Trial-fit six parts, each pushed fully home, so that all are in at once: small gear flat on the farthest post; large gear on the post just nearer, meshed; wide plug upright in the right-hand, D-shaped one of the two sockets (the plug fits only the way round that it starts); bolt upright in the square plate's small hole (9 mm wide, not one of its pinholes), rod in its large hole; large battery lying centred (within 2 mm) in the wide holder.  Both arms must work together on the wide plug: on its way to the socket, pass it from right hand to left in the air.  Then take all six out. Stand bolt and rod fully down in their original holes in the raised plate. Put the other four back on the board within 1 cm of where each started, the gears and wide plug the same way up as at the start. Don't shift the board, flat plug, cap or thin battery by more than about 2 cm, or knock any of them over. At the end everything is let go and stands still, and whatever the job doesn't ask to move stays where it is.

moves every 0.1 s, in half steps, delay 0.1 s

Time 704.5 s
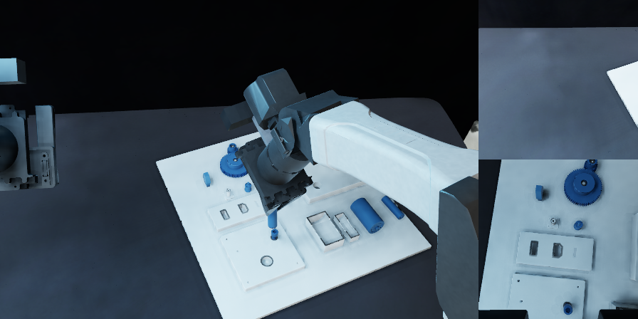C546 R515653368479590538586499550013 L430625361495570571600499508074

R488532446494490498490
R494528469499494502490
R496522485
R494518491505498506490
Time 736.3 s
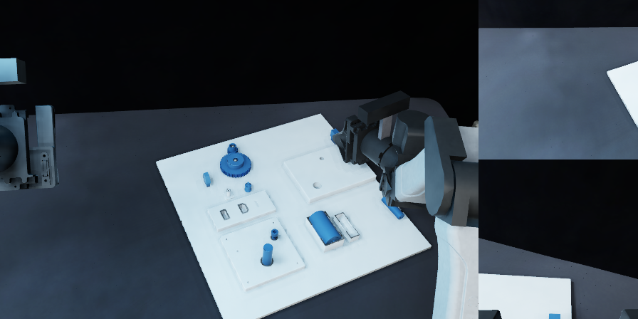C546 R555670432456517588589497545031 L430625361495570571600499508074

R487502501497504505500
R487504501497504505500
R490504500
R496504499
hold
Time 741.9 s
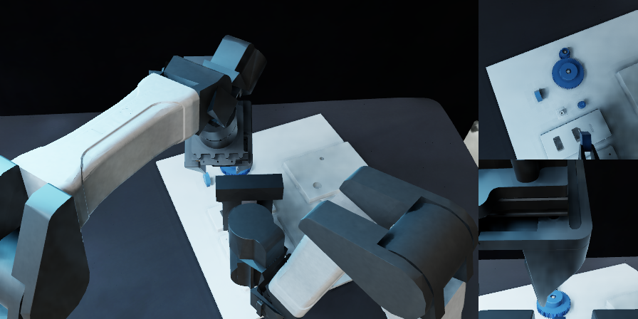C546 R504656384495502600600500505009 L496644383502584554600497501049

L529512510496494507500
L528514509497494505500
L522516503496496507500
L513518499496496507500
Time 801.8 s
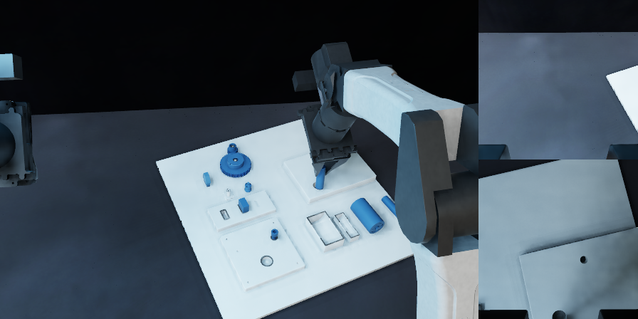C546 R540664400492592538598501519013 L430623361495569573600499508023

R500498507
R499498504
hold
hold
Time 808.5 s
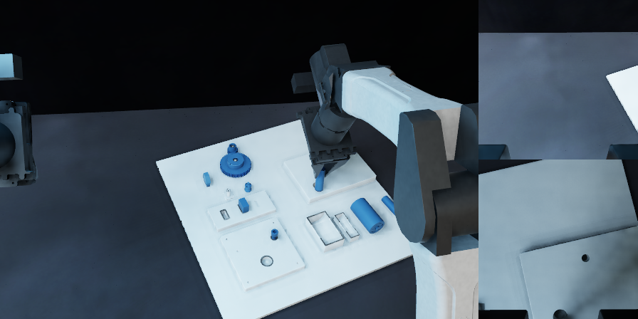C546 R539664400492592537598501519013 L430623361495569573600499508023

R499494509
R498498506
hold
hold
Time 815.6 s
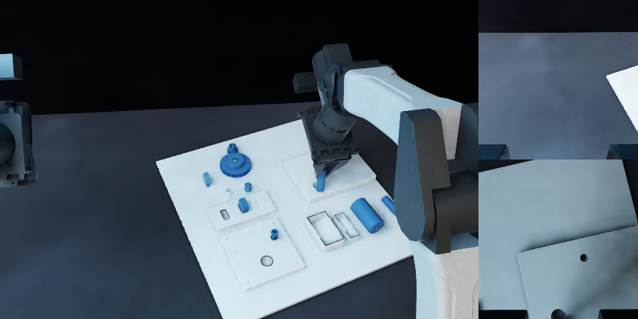C546 R540665400492593536598501519013 L430623361495569573600499508023

R495488514507500500490
R495490514508500503490
R494490513506500502490
R494492513506500502490
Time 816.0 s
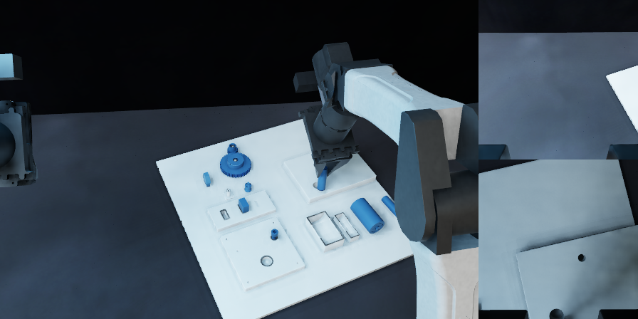C546 R540664400492593537598501519013 L430623361495569573600499508023

R495496511
R495496511
R495496511
R496496509
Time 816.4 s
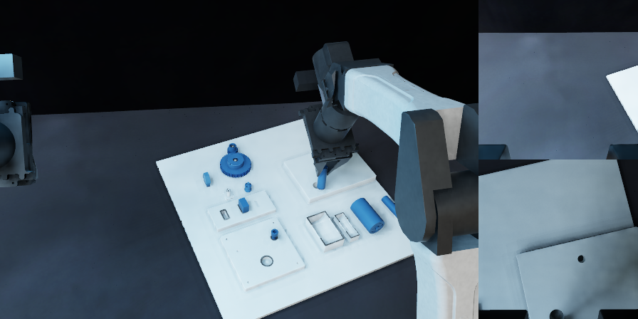C546 R540664400492592537598501519013 L430623361495569573600499508023

R496498507
R498498503
hold
hold
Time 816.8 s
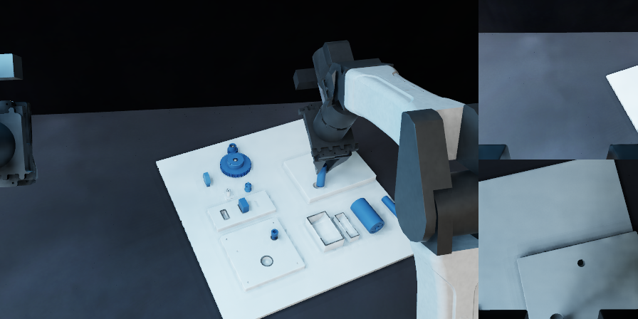C546 R540663401492592539598501519013 L430623361495569573600499508023

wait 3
R498504499
R497510498
R498516499
R498522499
R498522499
R498522499
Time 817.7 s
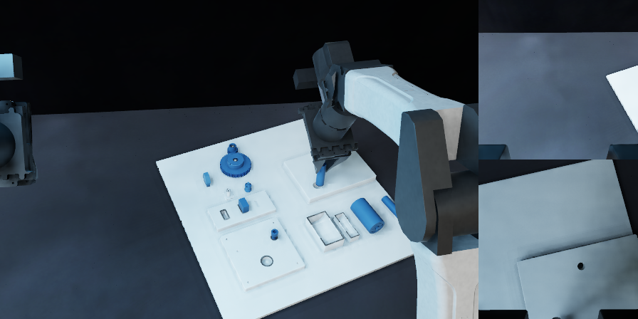C546 R540664402492591540598501519013 L430623361495569573600499508023

R497518501
R497518501
R497518501
R497518501
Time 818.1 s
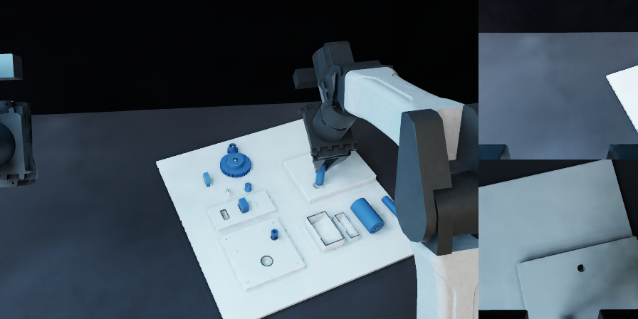C546 R540664402492591541598501519013 L430623361495569573600499508023

R497518501
R497518501
R497518501
R497518501
R497516501
R498518499
R499518497
R499512494
R499510494
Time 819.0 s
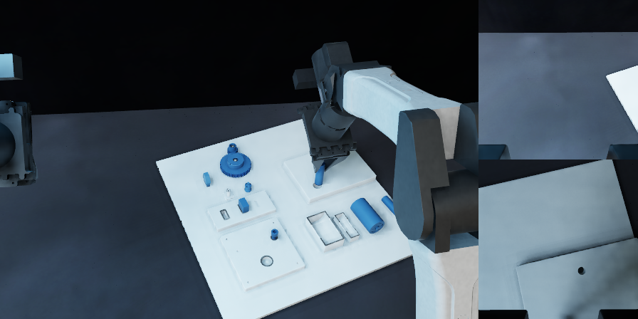C546 R540664403492591541598501519013 L430623361495569573600499508023

R501510496
R501510496
R499510494
R499510494
R499508494
R500508493
R499508494
R500508493
R501508496
R501498498500500500490
R501486503
R498484496
R497482491
R494482484499500502490
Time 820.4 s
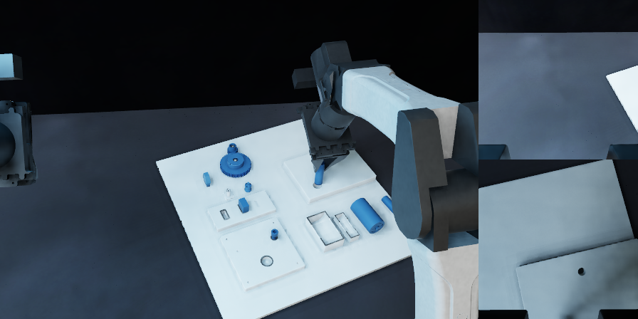C546 R540664403492591540598500519013 L430623361495569573600499508023

R494482481
R495484482
R495488482
R495488482
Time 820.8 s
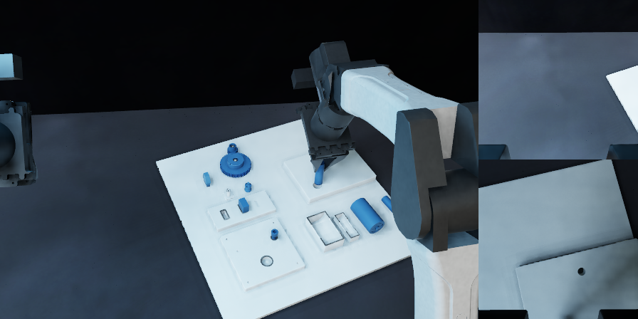C546 R540664403493591540598500518013 L430623361495569573600499508023

R495488482
R495488482
R495488482
R495488482
R497488483
R498488489
R500488493
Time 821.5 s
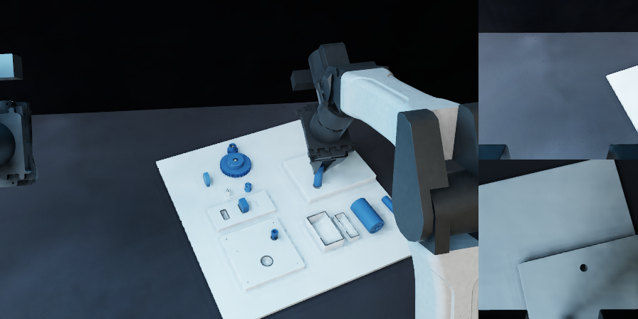C546 R539665402493591540598500518013 L430623361495569573600499508023

R499484497
R499484497
R499486497
R499486497
R501488503
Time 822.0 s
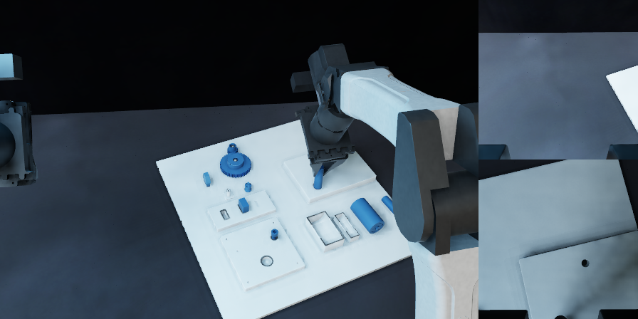C546 R539665400492592538598501518013 L430623361495569573600499508023

R503490514
R504490519508500498490
R504490522508500498490
R503490521508500498490
R503490521508500498490
R503490521508500498490
R503490521508500498490
R502492518508500498490
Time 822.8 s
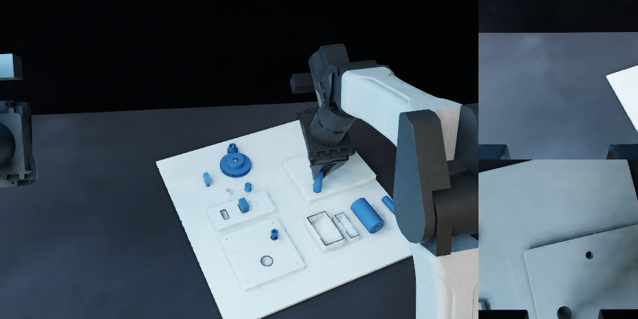C546 R538664399491593536598502519013 L430623361495569573600499508023

R503496514506500499490
R503500507
R504500505
hold
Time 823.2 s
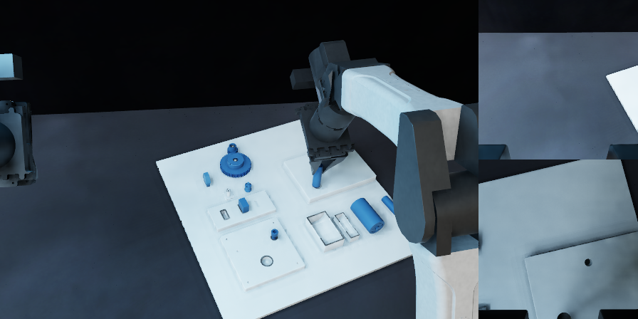C546 R538663401491592539598502519013 L430623361495569573600499508023

hold
R501504498
R502504497
R501506496
R499504497
R499504497
R499504497
R501504498
R501504496
R502504497
R499504497
R499504497
R502508497
R506514499
R504520498
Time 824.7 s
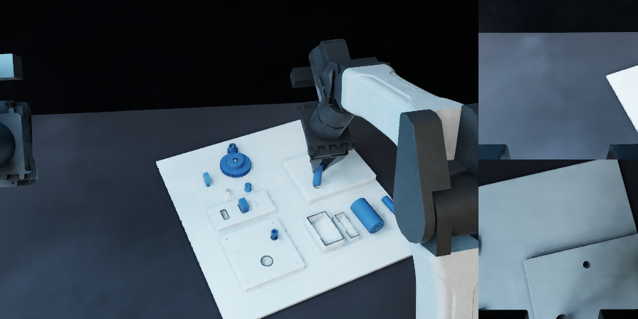C546 R538663401491591539598501519013 L430623361495569573600499508023

R503524499
R503526499
R503528499
R503526499
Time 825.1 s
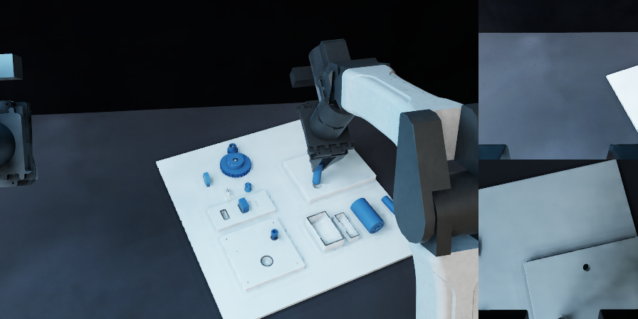C546 R538663402491591541598501520013 L430623361495569573600499508023

R503526499
R501526498
R503526499
R503526499
R503526499
R503526499
R503526499
R503522499
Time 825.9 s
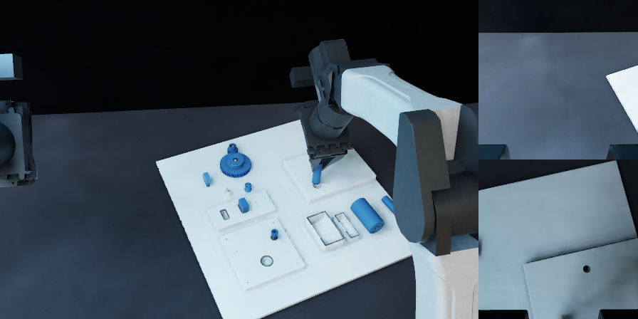C546 R538663402491591540598501520013 L430623361495569573600499508023

R502514501
R502510501
R502510501
R502510501
R501508498
R501508498
R501510498
R501508498
R501508498
R501508498
R501508498
R500498500
R500486500500500500490
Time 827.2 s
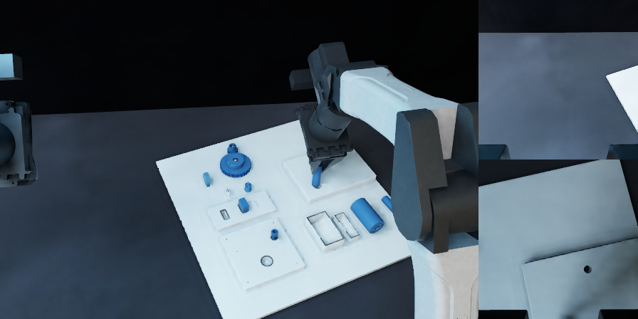C546 R538664402491591540598501520013 L430623361495569573600499508023

R503484495
R508482488
R513482485
R513482485
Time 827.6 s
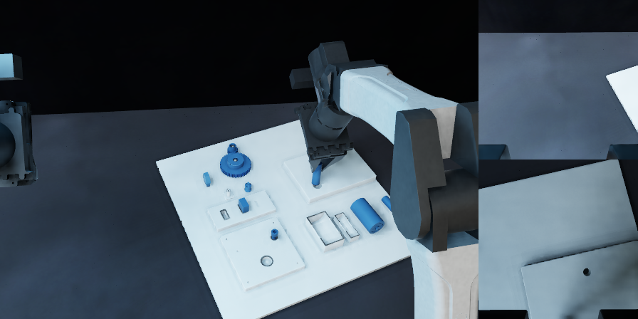C546 R539664403491591540598501519013 L430623361495569573600499508023

R508484484
R502488482
R498488482
R498488482
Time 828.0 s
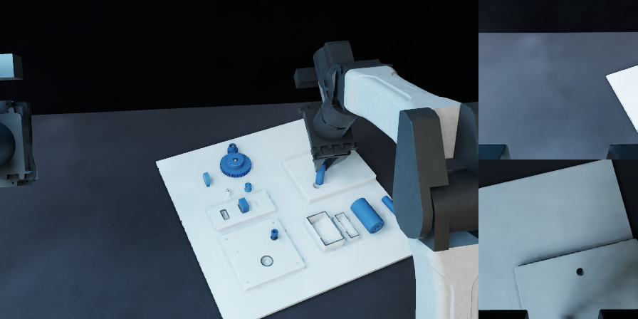C546 R540665403491591540598501519013 L430623361495569573600499508023

R498488482
R498488482
R498488482
R498488482
R498488482
R500488483
R500488486
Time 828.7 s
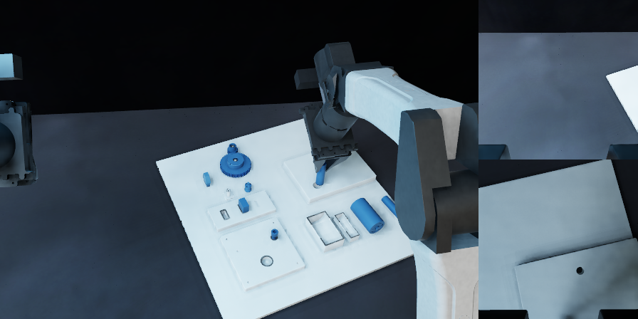C546 R540665403491591541598501519013 L430623361495569573600499508023

R499488487
R500488490
R499488494
R499488502
